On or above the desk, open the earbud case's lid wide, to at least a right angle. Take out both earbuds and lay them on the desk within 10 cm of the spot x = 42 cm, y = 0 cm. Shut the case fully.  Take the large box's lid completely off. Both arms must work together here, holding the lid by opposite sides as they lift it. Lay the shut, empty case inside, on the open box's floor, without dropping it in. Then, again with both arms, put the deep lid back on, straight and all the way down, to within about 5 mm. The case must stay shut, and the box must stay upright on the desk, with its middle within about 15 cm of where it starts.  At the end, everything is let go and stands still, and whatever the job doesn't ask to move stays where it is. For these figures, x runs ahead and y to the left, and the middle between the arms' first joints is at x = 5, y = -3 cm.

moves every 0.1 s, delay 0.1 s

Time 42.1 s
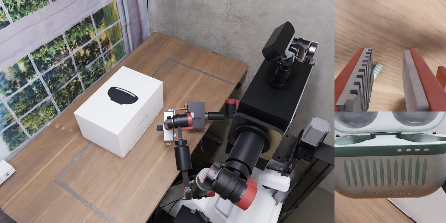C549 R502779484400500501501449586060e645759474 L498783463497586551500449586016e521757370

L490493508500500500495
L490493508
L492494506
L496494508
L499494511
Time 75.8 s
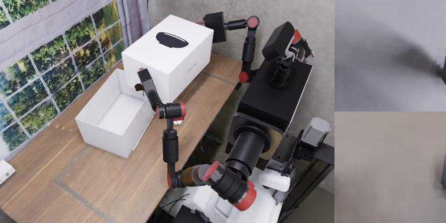C549 R529709568408532522528594481063e602751528 L471709484474527593472406519062e505747377

R511499500499500501500 L515499510501504499500
R511499501 L515499510502504499500
R506499499 L512499508501503499500
R506499499499500500500 L512499508501504498500
R509499500 L513498509501504498500
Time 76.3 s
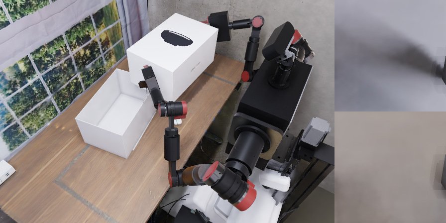C549 R534709571408532524528594481063e604751529 L475709488478526594473406519062e506747378

R511499500499500501500 L515499510501504499500
R511499500 L515499510501504499500
R510499501499500500500 L515499510501504498500
R511499501 L516499510501505498500
R507499499 L512499508501504499500
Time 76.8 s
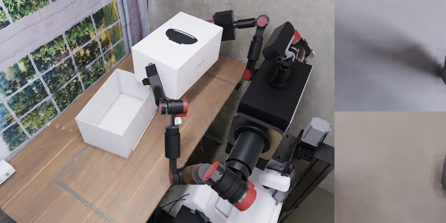C549 R541709574409532527528594480063e608751532 L481709493484525595473406520062e507746380

R506499499499500501500 L512498508501503499500
R509499500 L514498509501504499500
R510499500499500501500 L515499510501504499500
R510499500 L515499510501504499500
R511499501499500500500 L516499510501504498500
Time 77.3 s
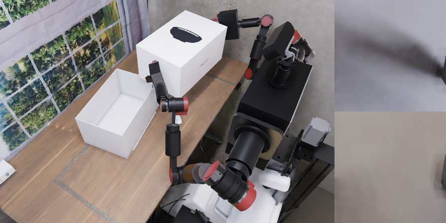C549 R546709576410532529527594480063e610752534 L484709496488524596474406520062e507746381

R511499501 L516499510501504498500
R506499499 L512499508501504499500
R506499499499500501500 L512499508501504499500
R509499500 L515499509501504499500
R510499500499500501500 L516498510501504499500
